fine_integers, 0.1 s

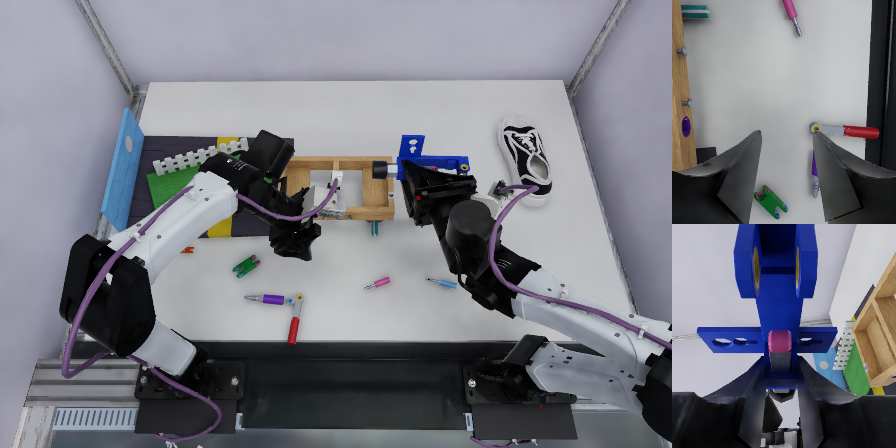R 300 -95 268, 97 20 -10, -11 3 -99, 24. L 224 82 142, -10 -67 -74, -99 2 12, 44. Camera -181 12 955, 48 2 -88, 1 -100 -2
30011,-9519,26786,-13415,11521,-9763,2392,22442,8207,14180,17788,-17275,5662,4398

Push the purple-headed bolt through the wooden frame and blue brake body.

30011,-9519,26787,-13415,11521,-9763,1174,20100,10738,11758,18668,-18512,4630,4398
